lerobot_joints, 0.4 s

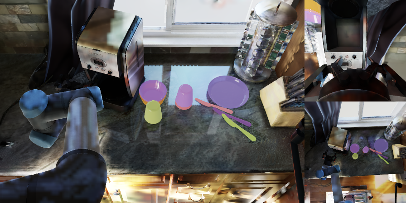R joints -165 -83 111 -27 -237 0, 580 161 242, 95 -30 -1, 30 95 0, 85. Camera -85 -101 997, 58 1 -81, 2 -100 0
{"j1.pos": -164.5, "j2.pos": -83.3, "j3.pos": 111.3, "j4.pos": -27.5, "j5.pos": -237.1, "j6.pos": 0.3, "grip.pos": 100}

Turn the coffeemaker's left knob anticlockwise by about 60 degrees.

{"j1.pos": -165.6, "j2.pos": -82.4, "j3.pos": 110.3, "j4.pos": -27.5, "j5.pos": -238.0, "j6.pos": 0.2, "grip.pos": 100}
